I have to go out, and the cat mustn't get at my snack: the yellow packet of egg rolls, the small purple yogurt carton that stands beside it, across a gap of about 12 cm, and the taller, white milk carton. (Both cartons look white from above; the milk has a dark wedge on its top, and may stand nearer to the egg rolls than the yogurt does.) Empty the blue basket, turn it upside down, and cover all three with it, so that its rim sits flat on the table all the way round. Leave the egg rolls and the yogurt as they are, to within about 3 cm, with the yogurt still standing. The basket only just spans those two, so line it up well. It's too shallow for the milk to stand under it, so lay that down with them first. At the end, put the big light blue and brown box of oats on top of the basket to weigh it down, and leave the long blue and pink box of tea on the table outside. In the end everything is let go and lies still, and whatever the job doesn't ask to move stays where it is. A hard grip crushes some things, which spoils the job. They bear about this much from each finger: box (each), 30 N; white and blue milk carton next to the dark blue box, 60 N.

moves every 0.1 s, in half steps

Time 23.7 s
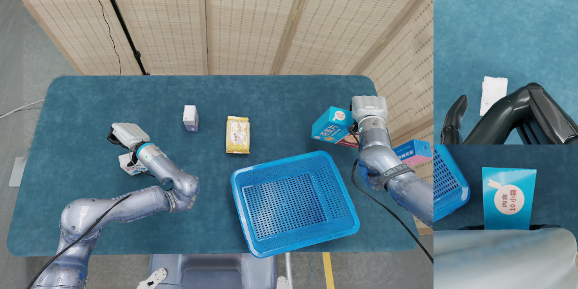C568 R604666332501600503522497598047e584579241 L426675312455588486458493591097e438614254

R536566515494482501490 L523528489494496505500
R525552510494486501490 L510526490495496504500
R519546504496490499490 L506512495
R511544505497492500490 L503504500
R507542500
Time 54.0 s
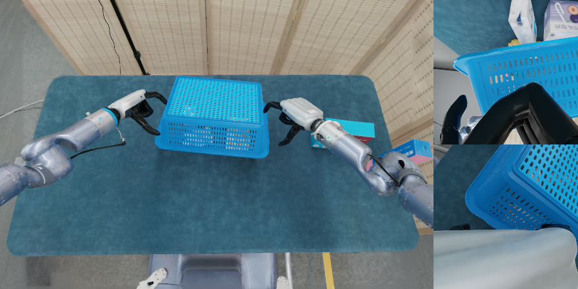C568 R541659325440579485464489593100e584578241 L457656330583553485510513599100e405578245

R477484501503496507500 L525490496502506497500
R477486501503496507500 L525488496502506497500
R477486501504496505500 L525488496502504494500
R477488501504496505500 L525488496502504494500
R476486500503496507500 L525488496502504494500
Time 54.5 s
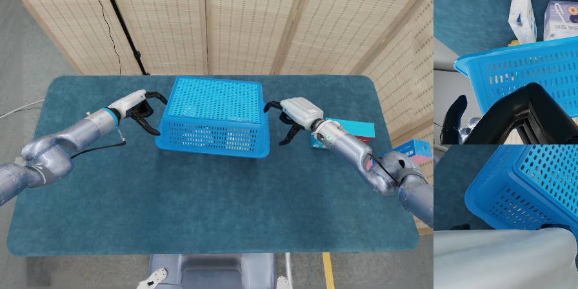C568 R541659325440579486463489592100e584578241 L457656330583554485510513599100e406578245

R476486500503496507500 L525488496502504494500
R476486500503496507500 L525488496502504494500
R477486501503496507500 L525488496502504494500
R477486501503496507500 L525488496501506496500
R477486501503496507500 L525488496501506496500
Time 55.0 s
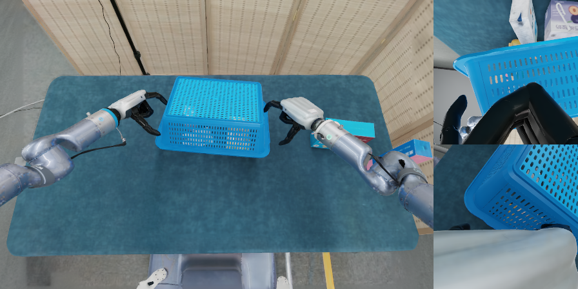C568 R541659325440578486464489593100e584578241 L457656330583553485509514599100e405578245

R476488500501496506500 L524488497502506497500
R477488498502496504500 L525486496503506495500
R477488498504496505500 L525486496503506495500
R477486501503496507500 L525486496502504494500
R477486501503496507500 L527486497502504494500
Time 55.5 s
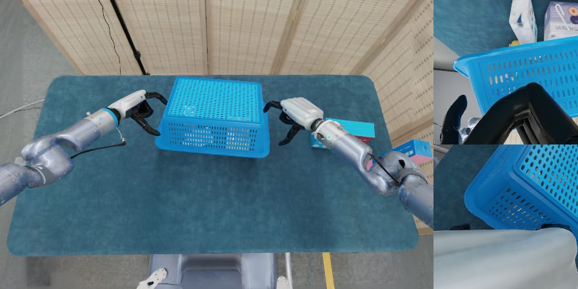C568 R541659325440578485464489593100e584578241 L457656330583554485510513599100e406578245

R477488501504496505500 L525488496502504494500
R476488500501496506500 L524488497502504494500
R476488500501496506500 L524488497502504494500
R476488500502496504500 L524488497502506494500
R476488500504496505500 L525488496502506494500
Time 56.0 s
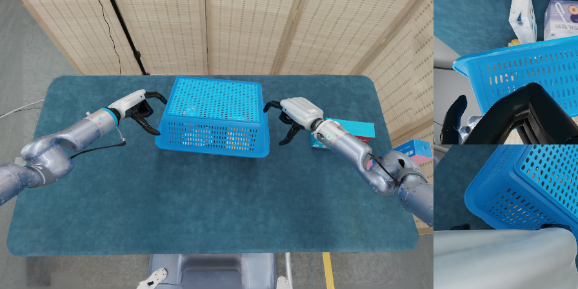C568 R541659325440579485463489592100e584578241 L457656330583553485509513599100e406578245

R477488501503496507500 L525490496502506497500
R477486501503496507500 L525490496502506497500
R478486499504496505500 L526488494502506494500
R478488499501496506500 L526488494502506494500
R478486499503496507500 L525488496503504495500
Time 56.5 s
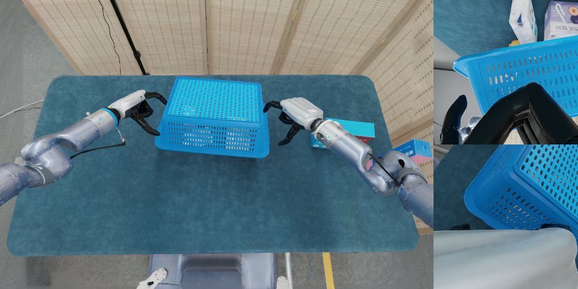C568 R541659325440579485463489592100e584578241 L457656330583554485510513599100e406578245

R477486501504496505500 L527488497503504495500
R476486500503496507500 L525488496500504493500
R476486500503496507500 L524488497501504496500
R476486500503496507500 L524488497502506497500
R477486501503496507500 L524488497502504494500
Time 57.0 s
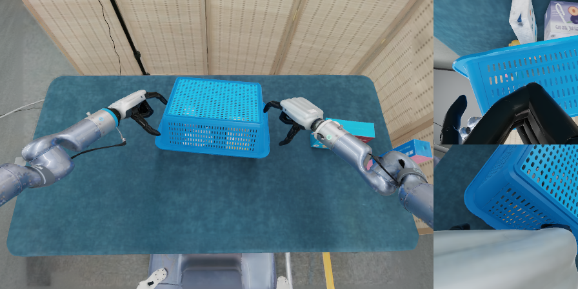C568 R541659325440579485463489592100e584578241 L457656330583554485509513599100e405578245

R477486501503496507500 L525488496503506495500
R477488501502496504500 L525488496502506494500
R478488499 L525488496502506494500
R478488499502496504500 L525488496502506497500
R478488499503496507500 L527488497503506495500
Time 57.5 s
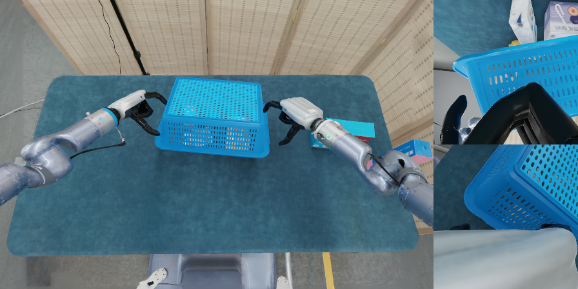C568 R540659325440579485463489592100e584578241 L456656330583554485510513599100e405578245

R478488499503496507500 L527488497502504494500
R478488499503498507500 L527488497502504494500
R478488499502496504500 L525488496502504494500
R477488501501496506500 L525490496502504494500
R477486501504496505500 L526490494501506496500
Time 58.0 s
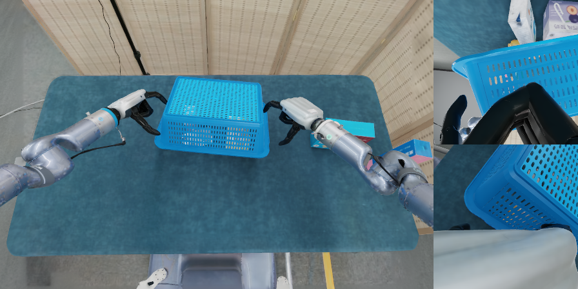C568 R541659325440579485463489592100e584578241 L457656330583554485509513599100e405578245

R477488501504496505500 L526490494501506496500
R476488500503498507500 L523488495502506497500
R477486501503498507500 L524486497503506495500
R477486498500496507500 L526486499502504494500
R478486499501496506500 L527488497502504494500
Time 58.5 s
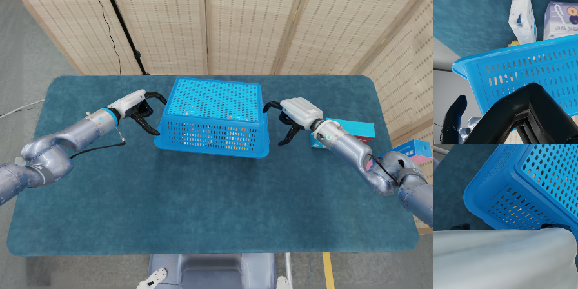C568 R540659325440578485463489592100e584578241 L456656330583554485510513599100e405578245

R479488502503496502500 L526488494502506494500
R479486502503496507500 L526490494502506494500
R477486501503496507500 L525490496503506495500
R477486501504496505500 L524488497502504494500
R477488498501496506500 L525488496502504494500
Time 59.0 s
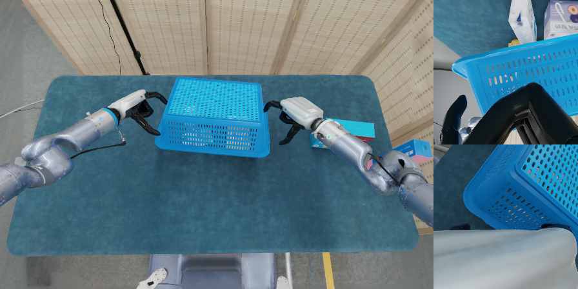C568 R541659325440578485463489592100e584578241 L457656330583554485510513599100e405578245

R477488498501496506500 L525490496501506496500
R478488499504496505500 L525488496502504494500
R477486501504496505500 L525488496502506497500
R477486501503498507500 L525488496500504493500
R476486500503496507500 L522490496502506497500
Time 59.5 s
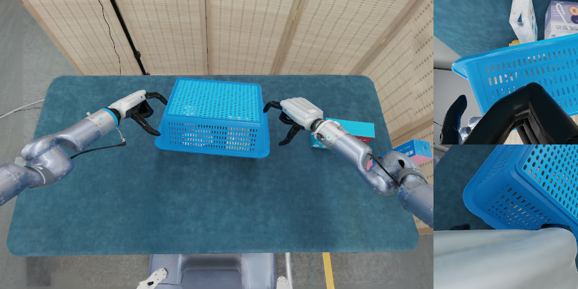C568 R541659325440579485463489592100e584578241 L457656330583554485510513599100e405578245

R477486501503496507500 L524488497503506495500
R477486501501496506500 L525488496503506495500
R477486501501496506500 L525488496502504494500
R478488499502496504500 L525488496502504494500
R478488499504496505500 L525488496502504494500
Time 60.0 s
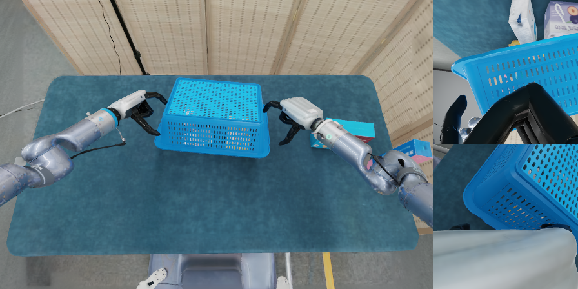C568 R540659325440579485463489592100e584578241 L457656330583554485510513599100e405578245

R478486499504498505500 L525488496502504494500
R477486501503498507500 L525488496501504496500
R477486501503498507500 L525488496501506496500
R479486502501496506500 L525488496502506494500
R477488501501496506500 L524488497503506495500
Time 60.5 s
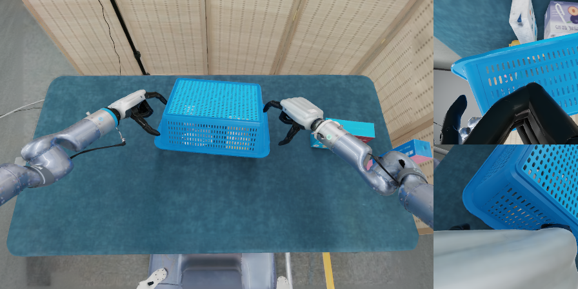C568 R540659325440578485464489593100e584578241 L457656330583554485510513599100e405578245

R480490501503496502500 L525488496502504494500
R478488499503496507500 L525488496502504494500
R477488498503496507500 L525490496501504496500
R477488501504496505500 L524488497502506497500
R477488501501498506500 L524488497503506495500
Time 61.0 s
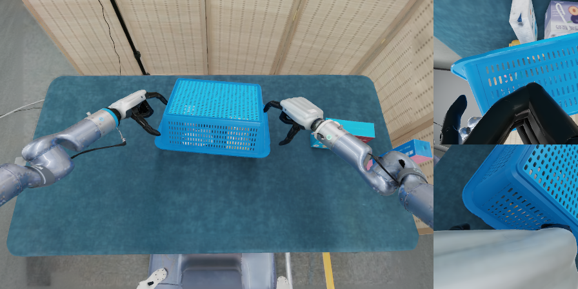C568 R541659325440579485463489592100e584578241 L457656330583554485510513599101e405578245

R476488500501496506500 L524488497503506495500
R476486500503496507500 L524488497502504494500
R477486501503496507500 L525488496502504494500
R477486501503496507500 L525488496502504494500
R478488499504496505500 L525488496502504494500
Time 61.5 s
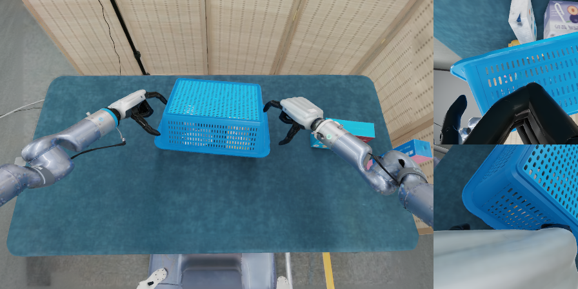C568 R540659326440578485463489592100e584578241 L457656330583554485510513599101e405578245

R478488499502496504500 L525488496501504496500
R477488498500498507500 L525490496501504496500
R478488499501496506500 L525490496501506496500
R477488501504496505500 L523490495502506494500
R479486502504496505500 L525488496503506495500
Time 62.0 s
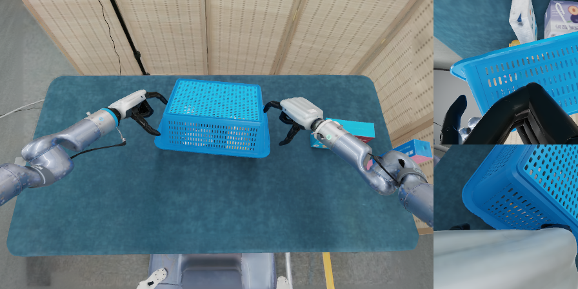C568 R541659325440579485463489592100e584578241 L457656330583554485510513599101e405578245

R476486500503496507500 L524488497502504494500
R477490501507496505500 L525492496505504493500
R479494502509496504500 L525496496508506496500
R476498503511498508500 L523502495511502491500
R475502504517498507500 L523504495516502492500
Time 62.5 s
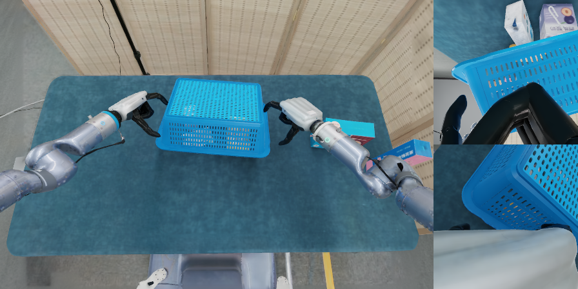C568 R541661326442581490462484591100e586582241 L457658330581557487512506599101e401583243

R474506506521498508500 L525508496516498484500
R475508507523498509500 L524508497524502487500
R474512506523496509500 L523516495524502490500
R474512509524496507500 L523520492523504492500
R475516507521496505500 L523526492517504493500
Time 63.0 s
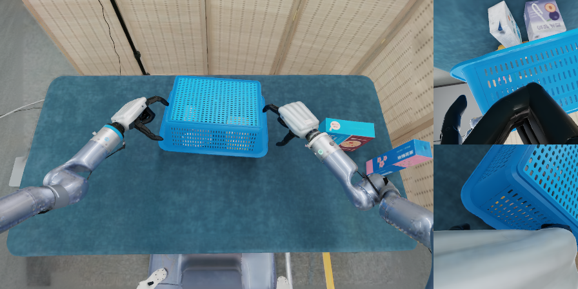C568 R541666329442581506462467586100e589594241 L457663330584554499510486599101e399594243

R473522503515496506500 L521534491514504498500
R476530500510496507500 L524542490508504499500
R475536497507496505500e497558498 L523546489504506498500
R475542494505496503500e495556497 L523548489501506498500e507556497
R475542494502496504500 L523550489501506498500e510554497
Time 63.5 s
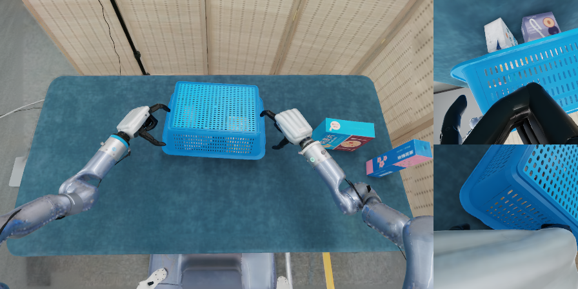C568 R541675330442581511463462584100e588606241 L457672331584553502510481598101e399605243

R476542495499494504500 L524548490500506497500
R477544494500494503500 L524548490501506498500
R477546491502494501500 L523550489500506500500
R475546490500494503500 L524550487500506500500
R477540491502494504500 L524542487500506500500
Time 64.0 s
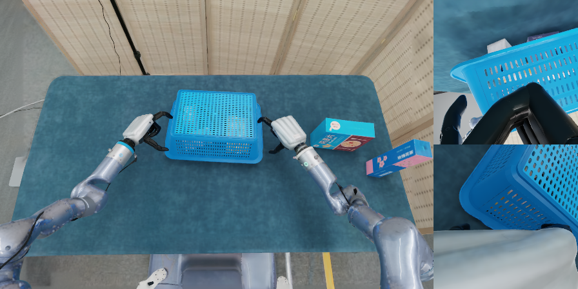C568 R540688330441580511463461584100e583618241 L457686331585553502509481598101e404617243

R476534488 L525538486501506498500
R476528488 L524530487501506498500
R476524488 L523526485500506500500
R478520487 L522520486500508500500
R480518486 L520520485500508497500
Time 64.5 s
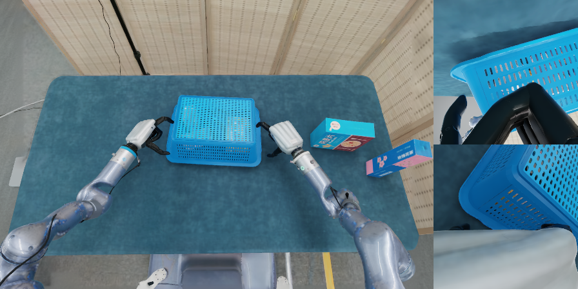C568 R540695329441580511463461584100e579626239 L456692330585553502509481598101e408623242

R483514486 L518516486501506498500e506520492
R488510486 L516514484500506500500
R488508486 L512510486
R491508489 L508510489
R497506490 L503508490
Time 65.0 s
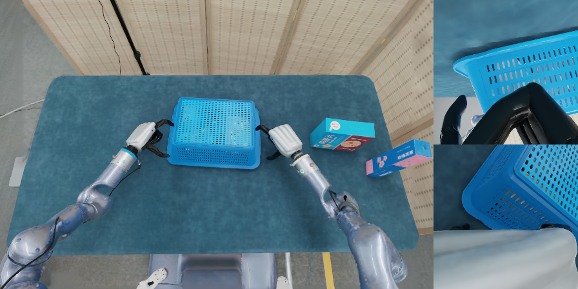C568 R540697327440579510462460584100e578629238 L456695328585553501511481598101e409626241

R502502494 L499506492
L501502496
hold
hold
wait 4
R521484498 L483486500
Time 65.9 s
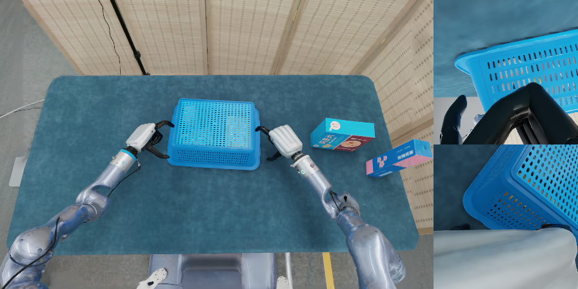C568 R540697326439579510461460583100e578629238 L456695327585552499512481597101e408626240

R538464498 L466468500
R560454506498508496500 L446462496
R565456509495512494500 L443468491
R563460511493514495500 L446476486
R567464516495518494500 L447478485
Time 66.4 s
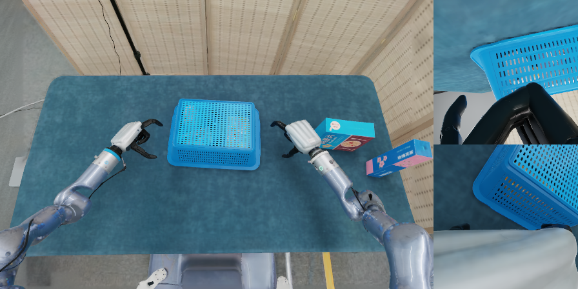C568 R554688327444582511465465587100e588616238 L446688325585552499513481597101e400619239

R570468518493522493500 L447480482
R572466519491522491500 L445480481
R550476513493516495500e524466487 L459484488
R548476512493514495500e520472485 L459486488
R558476512493518493500 L457482482
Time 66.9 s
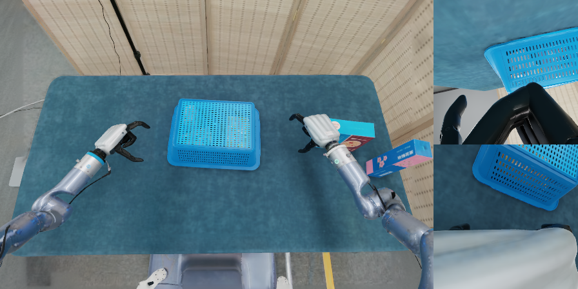C568 R568682330451586513477473593100e594605236 L436683320585552499513481597101e394614236

R573466518493522490500 L443480479e470484474
R546476511495516497500 L459484488e478492479
R546476511493514495500 L459486488
R555476509492516494500 L456482483
R571468514491520491500 L443478479
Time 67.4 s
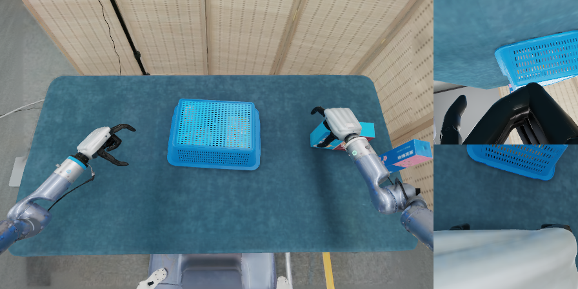C568 R581677332459590514488479597100e596597234 L427680316585552499513481597101e390611232

R545478510493514495500 L460486487
R544478507496514495500e506482492 L467488491
R557478506493518493500e505478493 L468488490
R571472507492522494500 L459486488
R545480505495514497500 L471490492
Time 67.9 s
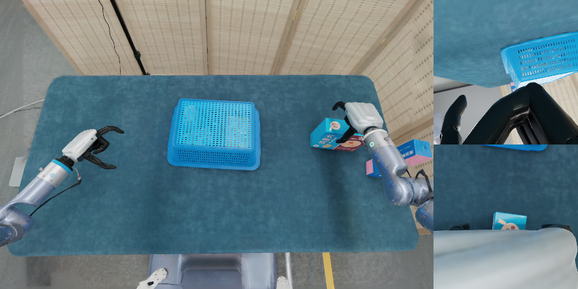C568 R597672334467593514502486599100e596591233 L418676313585552499513481597101e387608229

R542484503496514495500 L485494497
R544488500495514494500 L493498500
R543484501495514497500 L494498501
R535488503495510497500 L493498503
R528490502495510497500 L494498501
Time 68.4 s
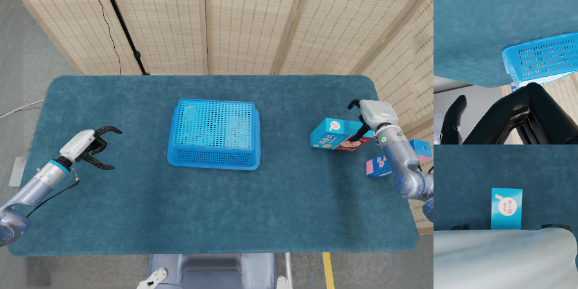C568 R607670334473596512512491599100e594587235 L418676312585552499513481597101e386608228

R520490502498508496500 L494500501
R515496503
R512504501498504499500
R510510500
R507510500498504499500
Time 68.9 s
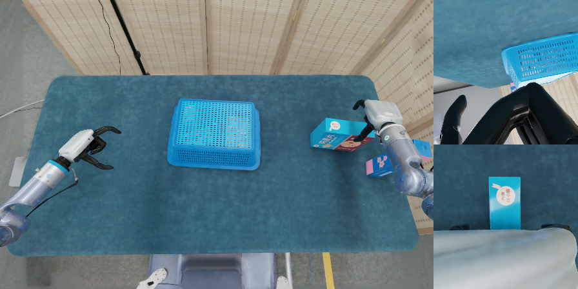C568 R611670334475596512516492598100e592587236 L417676312585553500512481597101e386608228

R509510501
R506508502
hold
hold
hold
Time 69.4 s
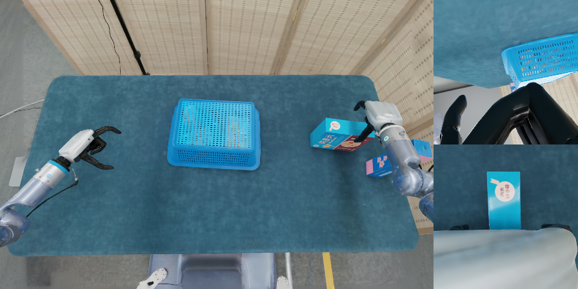C568 R612672334476596512517492598100e592589237 L417676312585553500512481597101e386608228

hold
R496514502
R496530502
R493542500
R496544499
R494536501
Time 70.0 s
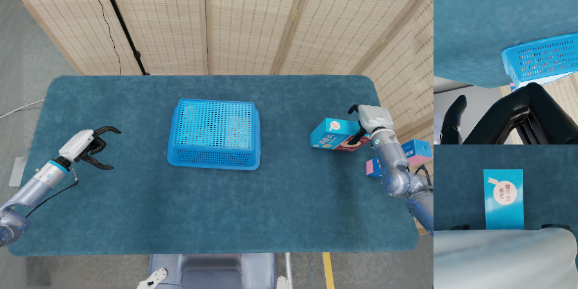C568 R611678334476596512517492598100e591594238 L417676312585553500512481597101e386608228

R497532500
R499516502500500500460
R500506500500500500460
R499498502502500501460
R500500500502500501460
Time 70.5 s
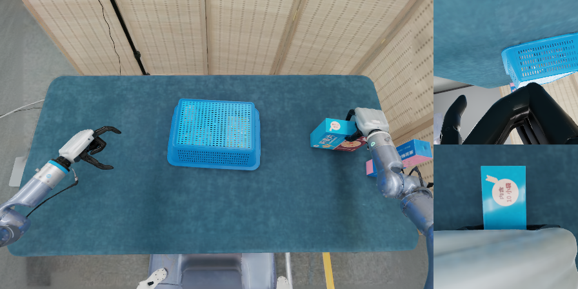C568 R611682334476596512517492598049e591597239 L417676312585553500512481597101e386608228

R500500500500500500460
R500500500500500500460
R500500500500500500460
R500500500500500500460
R500490500
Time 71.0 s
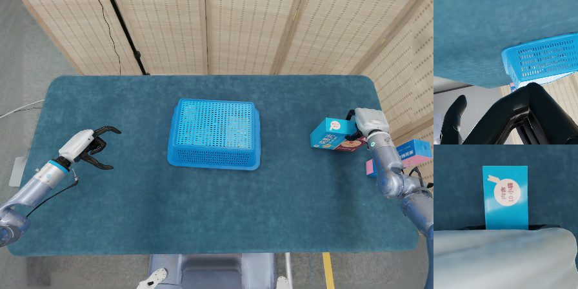C568 R611683334475596512517492598047e591597239 L417676312585553500512481597101e386608228

R500480500
R500462503
R503448507
R503440507
R501440506
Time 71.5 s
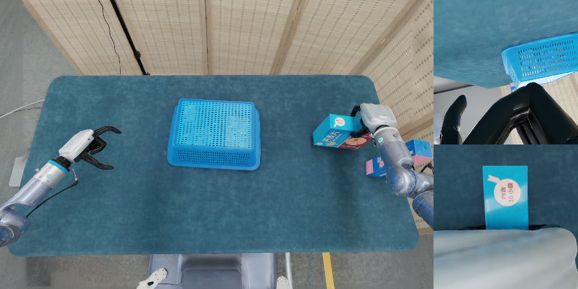C568 R610674334475596511517493598047e591590238 L417676312585553500512481597101e386608228

R501460506
R501480506
R499496502
R500494503
R501492506
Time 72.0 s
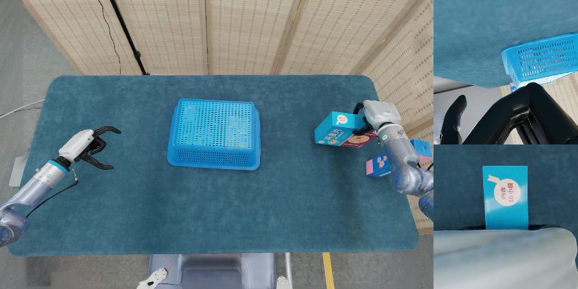C568 R611671334475596511517493598047e591587238 L417676312585553500512481597101e386608228

R501492506
R499494504
R500496503
hold
hold
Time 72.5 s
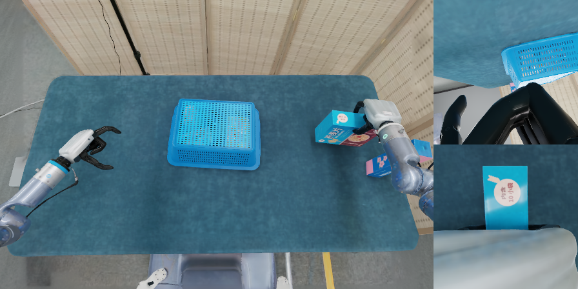C568 R610670334475596512517492598047e591586238 L417676312585553500512481597101e386608228

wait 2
R473488503499494502490
R445478508495488504490
R449480510497490505490
R449480510498490503490
R441480507495488504490
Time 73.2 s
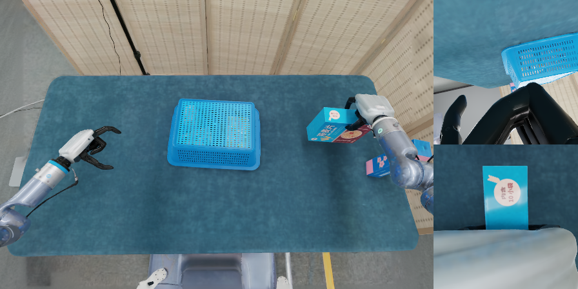C568 R600666336472596508510495599047e590582238 L417676312585553500512481597101e386608228

R426474511495484504490
R450482508496488502490
R451484507496490502490
R441480507495488504490
R426474511495484504490
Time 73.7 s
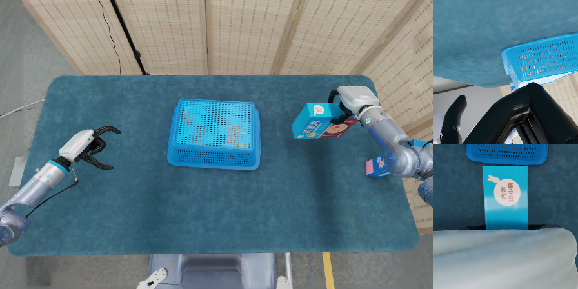C568 R586660338469595501499499600047e588579238 L417676312585553500512481597101e386608228

R449484506496490502490
R452484505496490502490
R441482507495488504490
R426476511497486505490
R447484506498490503490
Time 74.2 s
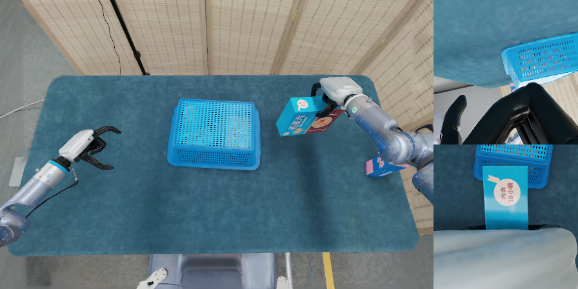C568 R572655341467594495490501599047e585578240 L417676312585553500512481597101e386608228

R448488505497490500490
R438486505497488500490
R421482508496484502490
R448490505497490500490
R448492505499492502490
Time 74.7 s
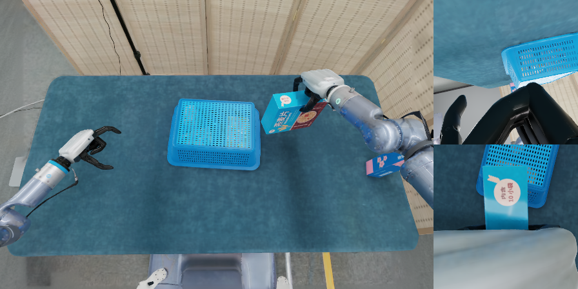C568 R559651342466594491481503598047e581577242 L417676312585553500512481597101e386608228

R437492502498490499490
R420488505497486500490
R447492502498490499490
R448496500500492500490
R436498501501490498490
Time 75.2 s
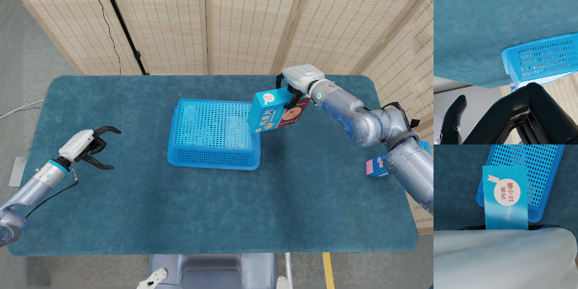C568 R545649343467594488474503596047e575575245 L417676312585553500512481597101e386608228

R417494503501488498490
R444498499500490497490
R448500500502492497490
R440502502504492498490
R418500498505486496490
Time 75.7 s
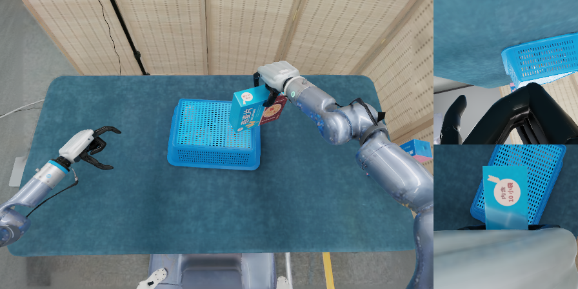C568 R531648344469594488468501595047e568573248 L417676312585553500512481597101e386608228

R445502498502492497490
R447504499502492497490
R437506499505490496490
R420502499508488499490
R445502498506492499490
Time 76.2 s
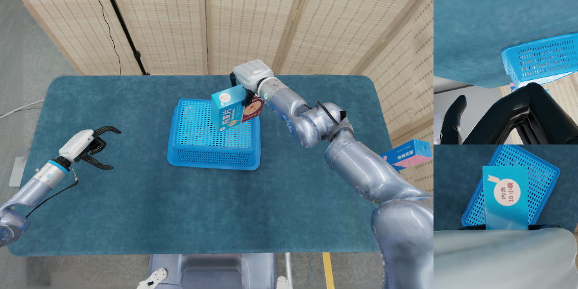C568 R514647344472595491459497591047e556572250 L417676312585553500512481597101e386608228

R448506497504492498490
R440508499506490499490
R428506498507488500490
R457504499506494499490
R470512498504496498490
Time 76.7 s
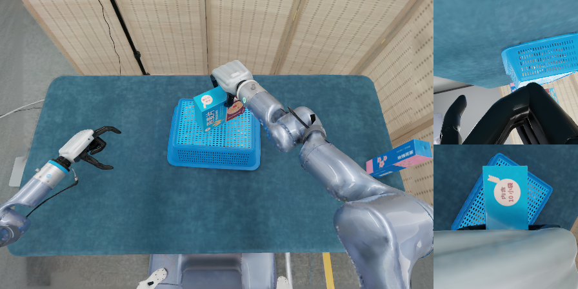C568 R501649345473596493454493588047e547573251 L417676312585553500512481597101e386608228

R470518498503494500490
R465518497503494500490
R480510501
R490512500
R497516500
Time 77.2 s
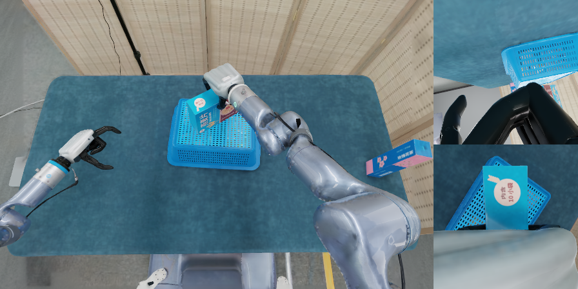C568 R496652344473596494451491587047e543575251 L417676312585553500512481597101e386608228

R498520499
R498518499
R498518499
R500518500
R500516500
